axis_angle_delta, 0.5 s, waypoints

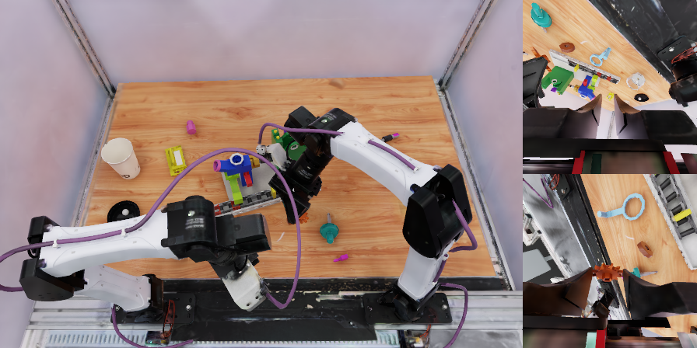R 193 -42 167, -30 49 -82, 80 -33 -50, 59. L 94 107 219, 20 -13 -97, -57 79 -22, 24. Camera -179 3 955, 51 4 -86, 1 -100 -4

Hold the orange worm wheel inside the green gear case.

right position: 0.9 4.0 2.2; rotation: 0.15 0.61 -0.78 23.3; gripper: 1.8
left position: 2.1 -6.6 0.3; rotation: -0.04 -0.95 0.30 29.7; gripper: 2.3
